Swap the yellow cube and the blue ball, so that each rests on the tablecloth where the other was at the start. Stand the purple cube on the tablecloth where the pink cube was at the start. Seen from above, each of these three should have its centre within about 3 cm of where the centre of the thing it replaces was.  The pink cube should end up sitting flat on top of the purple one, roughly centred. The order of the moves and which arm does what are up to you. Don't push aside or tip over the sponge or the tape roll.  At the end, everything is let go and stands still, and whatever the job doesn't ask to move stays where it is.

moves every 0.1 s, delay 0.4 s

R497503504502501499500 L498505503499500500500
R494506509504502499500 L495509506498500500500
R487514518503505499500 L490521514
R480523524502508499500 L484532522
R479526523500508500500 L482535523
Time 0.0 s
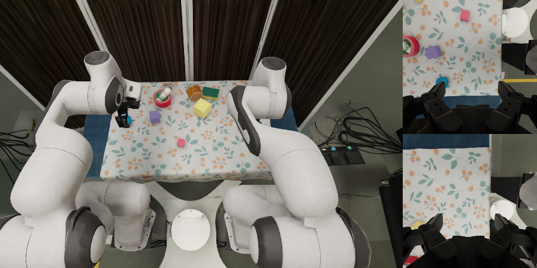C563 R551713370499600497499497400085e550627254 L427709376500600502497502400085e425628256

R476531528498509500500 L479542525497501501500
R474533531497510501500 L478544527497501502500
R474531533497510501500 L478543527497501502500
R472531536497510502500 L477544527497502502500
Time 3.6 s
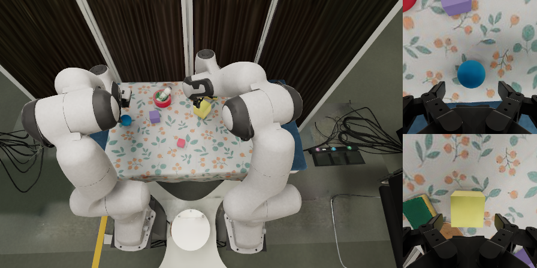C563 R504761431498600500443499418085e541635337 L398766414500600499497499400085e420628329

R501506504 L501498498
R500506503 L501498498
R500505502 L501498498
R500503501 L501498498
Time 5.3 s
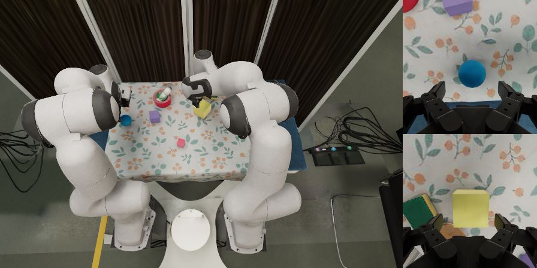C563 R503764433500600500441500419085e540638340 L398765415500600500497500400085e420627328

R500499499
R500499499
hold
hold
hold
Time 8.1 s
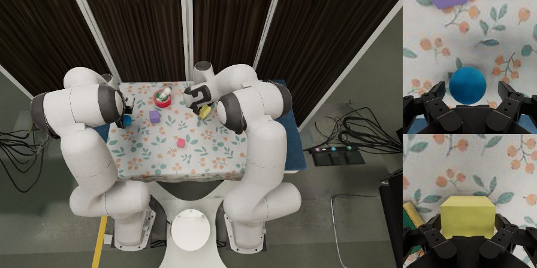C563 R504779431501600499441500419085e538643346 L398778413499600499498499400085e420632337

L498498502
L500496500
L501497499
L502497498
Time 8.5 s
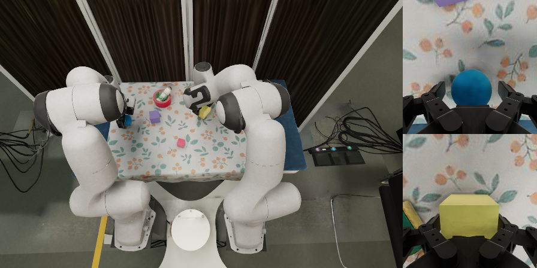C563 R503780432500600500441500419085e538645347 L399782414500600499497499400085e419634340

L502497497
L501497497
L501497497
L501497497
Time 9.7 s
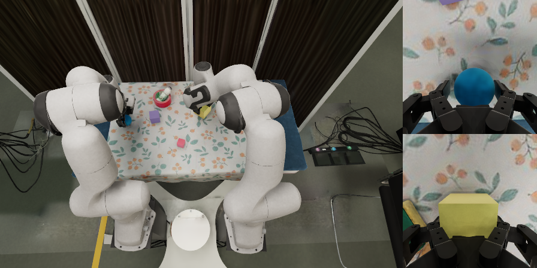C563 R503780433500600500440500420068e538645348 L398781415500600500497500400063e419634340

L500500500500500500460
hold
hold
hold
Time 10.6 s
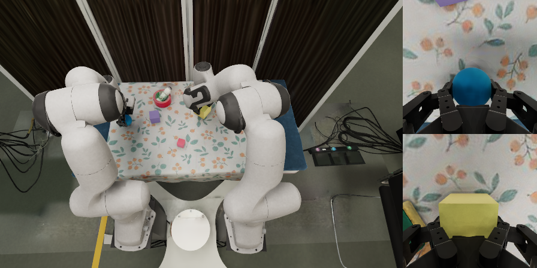C563 R503780432500600500440500420067e538645347 L398781414500600499497499400052e419634339

R499452500 L499454500
R498457499 L497459499
R496473497 L495474497
R495488496498500503490 L494489495
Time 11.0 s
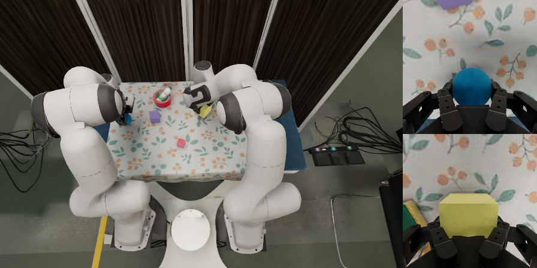C563 R504777432501600500440501420067e538643346 L399777415501600500497500400052e419632337

R494498497498500503490 L494500495499500503490
R494502498498500503490 L494505495498501503490
R494502499498500503490 L494505496498501503490
R494501501498500503490 L495504499
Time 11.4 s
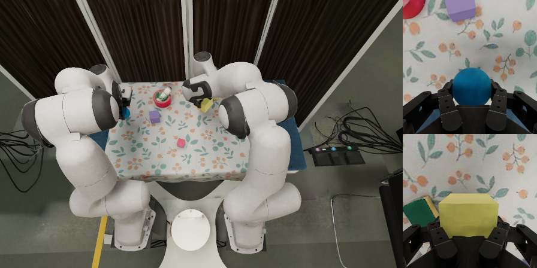C563 R504764433503600502440503420067e539638340 L400765416503600501498501400052e420627328

R495500502499499503490 L497503501
R497500503 L499502502
R499500503 L501502503
R500501504 L501502503
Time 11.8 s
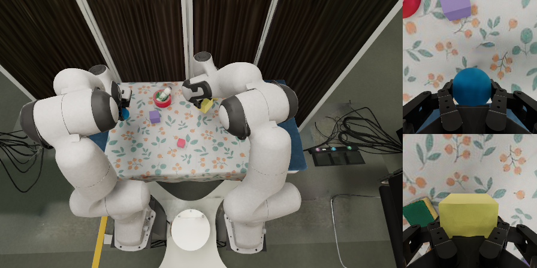C563 R504764432502600501440502420067e539637339 L399765414501600500496500400052e420627327

R500501504 L501502503
R499501503 L499502502
R498502502 L499502502
R498502501 L498501503
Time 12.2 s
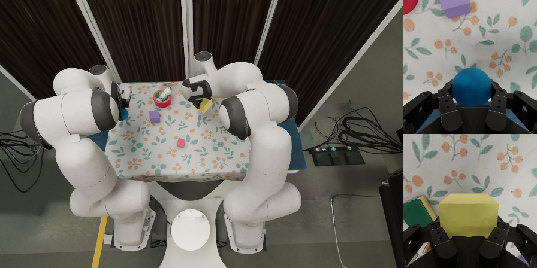C563 R503764431500600500440500420067e539637339 L398765414500600500497500400052e420627327

R499502501 L499501503
L499500503
hold
hold
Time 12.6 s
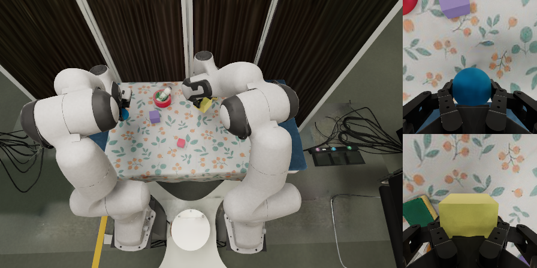C563 R503764432500600500440500420067e540637339 L398765414500600499497499400052e420627328

hold
hold
hold
R495497498 L495498497
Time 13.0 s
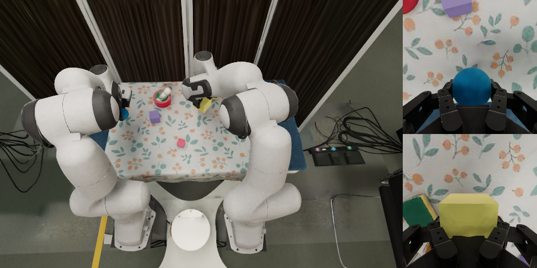C563 R503765432500600500440500420067e540638340 L398766415500600499497499400052e420627328

R489494498 L490497495
R476488496 L479493490
R464483494 L469489486
R463483493 L468488485
R459482492 L465484482
R459481491500503499490 L465480480
R460481491500503499490 L466478479
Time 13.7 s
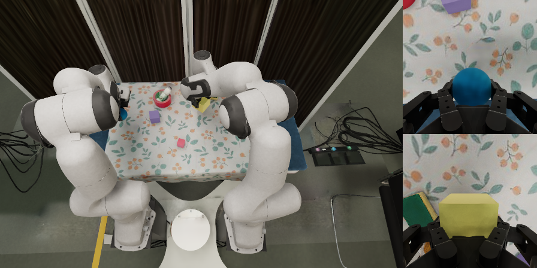C563 R500763432499600500442500419067e539638340 L395766414500600499498499400052e419627328

R458481491500503499490 L465477478
R456482492501503499490 L464477476
R458483492501503499490 L466479476
R456485492501503499490 L466479476
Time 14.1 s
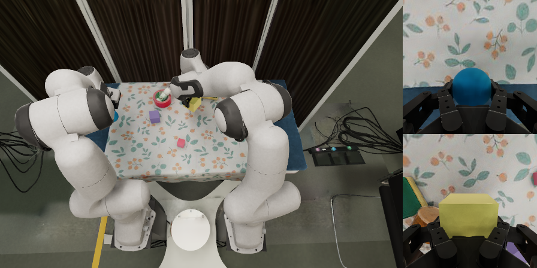C563 R488759430499600499443499418067e535638339 L384764410499600498499498400052e417627327

R456487493501503499490 L466479476
R457489494501504499490 L467480477
R455491496501503499490 L467480477
R454493496500503498490 L466479478
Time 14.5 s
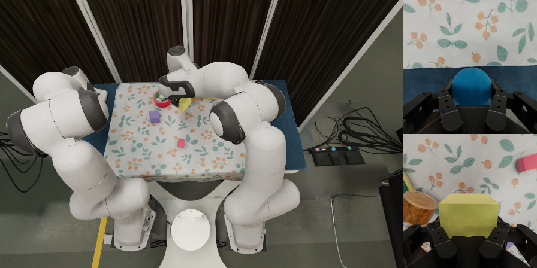C563 R474754427499600499443499418067e532638338 L372760405499600498499498400052e415626323

R455494497501503498490 L467480479
R454496498501503498490 L470481481
R453496498501503498490 L474482483
R455497499502503498490 L478484485
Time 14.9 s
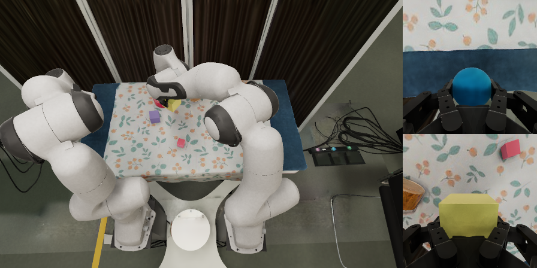C563 R460749424499600499442498418067e527639337 L359756398500600498499498400052e412625319

R454498499502503498490 L485486488
R453499500502503498490 L490487490
R455500500502502497490 L495489492
R454501501503502497490 L499490494
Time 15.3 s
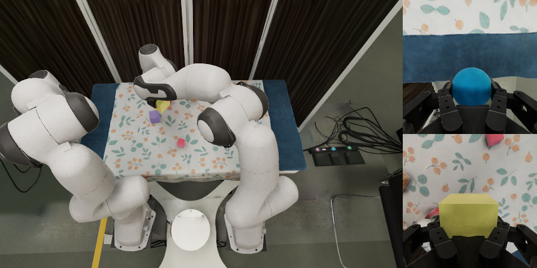C563 R448747421498600498442497418067e522642338 L350753394499600498499498400052e411624318

R453503501503502497490 L501491495
R454504501503503497490 L503492495
R453508501503503497490 L503492495
R452511502503503497490 L503493495
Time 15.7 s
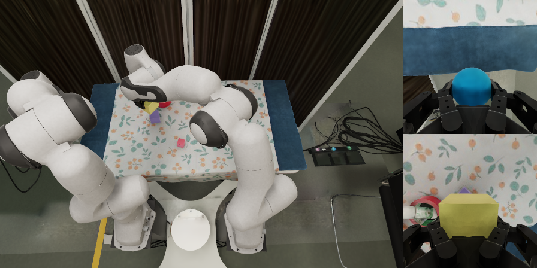C563 R432746418498600497442496418067e515647340 L346751392499600498499498400052e410624317

R454512503504503497490 L503493495
R456518503504503497490 L503493495
R457523504504503498490 L504494496
R460526505504503498490 L504497496
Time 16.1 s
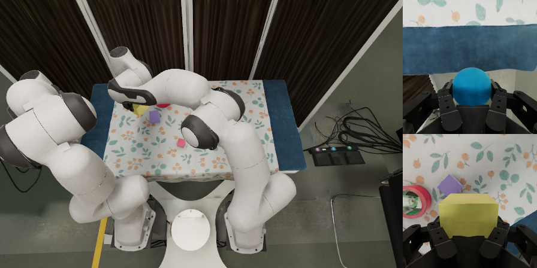C563 R420747416498600497442496418067e509653341 L345751392499600498499498400052e410624317

R467533506505503497490 L505500497
R473539507505503497490 L504502498
R478539507505503497490 L502503500
R486539508505503498490 L500502502
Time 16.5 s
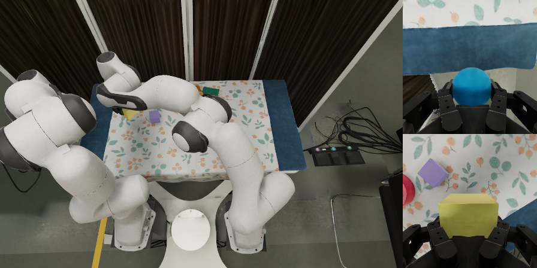C563 R408752413498600496442495419067e501664342 L345749391500600499497499400052e410624315

R491534508505503498490 L499501503
R495528509505503498490 L498501503
R496520509506502498490 L498501503
R495515509506502499490 L498501502
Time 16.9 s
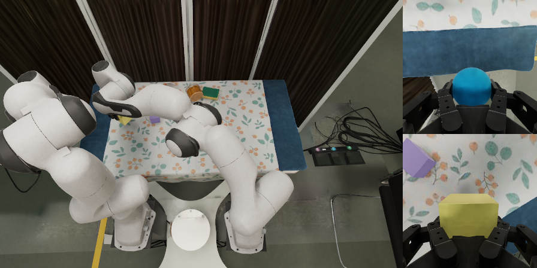C563 R400764412499600495442495419067e495676343 L347749390501600499497499400052e411623314

R495512508506502499490 L498501502
R495510507506502499490 L499501502
R495509507506502498490 L499501501
R495509507506502498490 L499502501
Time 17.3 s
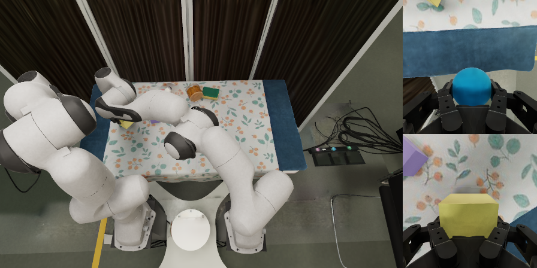C563 R400773413499600494442495419067e493683344 L347749390500600499496499400052e411623314

R495506506506502499490 L499502501
R495507506506502499490 L499502501
R496507506506502499490 L499502501
R496505506506502498490 L499502501
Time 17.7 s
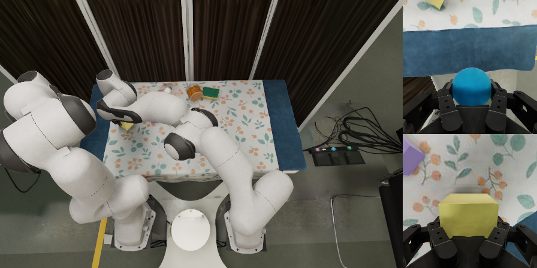C563 R400777413499600494441495419067e492686344 L346749391500600500496500400052e411623314

R497503506506502498490
R496501506506502498490
R496500506506502498490
R496500506506502498490
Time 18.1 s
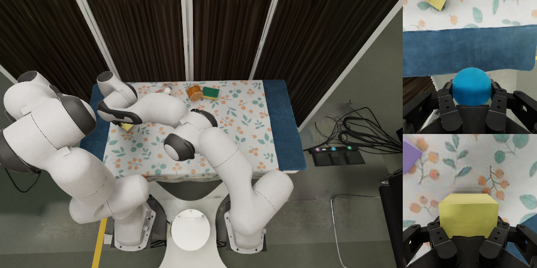C563 R399779413499600495441495419067e492687344 L346749391500600500496500400052e411623314

R496500506506502498490
R496500505505501499490
R497500503503501500490
R499500502 L500499502
R501500502 L500498501
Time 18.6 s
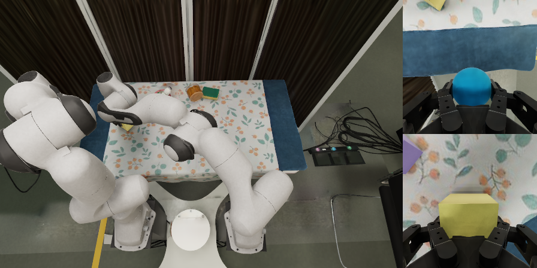C563 R399780414500600496441497419067e492688344 L346749390500600499496499400052e411623314

R502500502 L500499501
hold
hold
hold
